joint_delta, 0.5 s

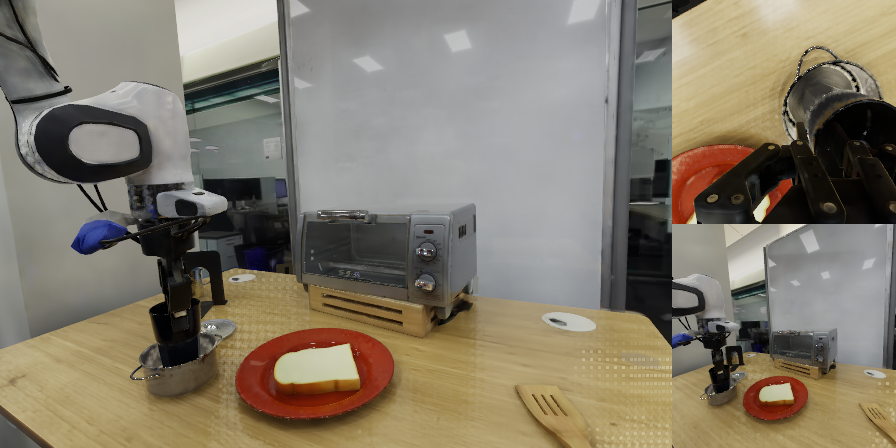R joints -7 5 6 -156 15 164 14, 410 -7 119, 4 7 -100, 49 87 9, 26. Camera 80 -468 326, 88 45 -14, 45 -89 -6

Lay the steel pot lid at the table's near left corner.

R512453519563427392664501
